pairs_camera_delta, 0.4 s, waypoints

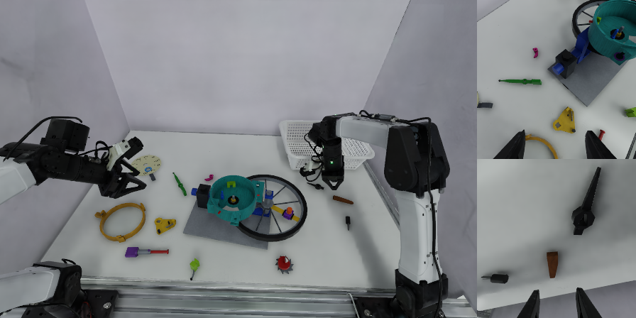R 340 86 812, 29 75 60, 34 -67 66, 34. L -273 55 618, 59 23 77, 57 56 -60, 48. Camera 666, 2 -75 -66

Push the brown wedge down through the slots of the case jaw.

R: position x=+10 y=+18 z=+7 rotation rx=-3.6 ry=-0.9 rz=-0.8 grip=+1 | L: position x=+0 y=+1 z=+0 rotation rx=+0.0 ry=+0.1 rz=+0.0 grip=-1
